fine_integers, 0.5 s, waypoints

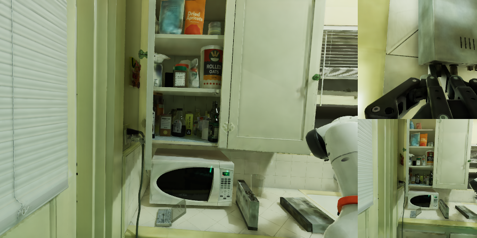R 319 -530 30, 47 31 -83, 86 -39 34, 12. Camera -94 486 553, 92 -39 -6, -39 -92 4
31920,-53000,3028,24400,17236,9155,1234

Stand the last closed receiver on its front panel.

33126,-50017,9323,23593,17562,3651,29
